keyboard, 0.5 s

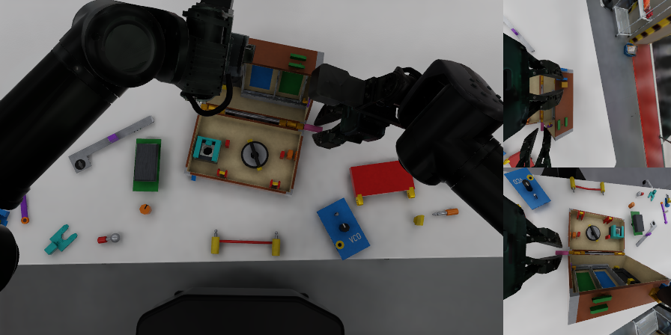R 143 801 215, -38 92 6, 20 2 98, 20. L -25 674 320, 9 89 45, 98 0 -19, 28. Camera 843, 2 98 17, 100 -2 0

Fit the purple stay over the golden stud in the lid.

R> d26 r49 s18 i2 e8 j2 L> a35 r15 s34 k5 e6 j5
